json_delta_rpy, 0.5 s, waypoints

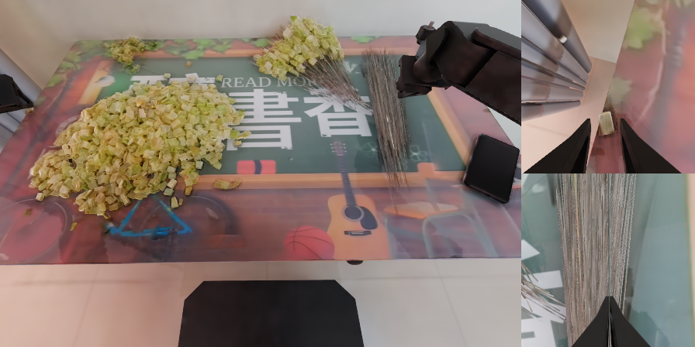R 675 -324 40, 32 -2 -95, -13 -99 -3, 1. L 664 626 26, 51 15 -85, 29 -96 0, 29. Base. Camera 220 25 441, 50 0 -87, -1 -100 -1

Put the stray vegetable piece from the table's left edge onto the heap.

{"right": {"position": {"x": -17.2, "y": 14.2, "z": -9.8}, "rotation": {"roll": -0.5, "pitch": 0.1, "yaw": 0.8}, "grip": 0.00}, "left": {"position": {"x": 2.5, "y": -6.9, "z": -5.2}, "rotation": {"roll": -0.6, "pitch": -0.2, "yaw": -0.8}, "grip": 0.30}}
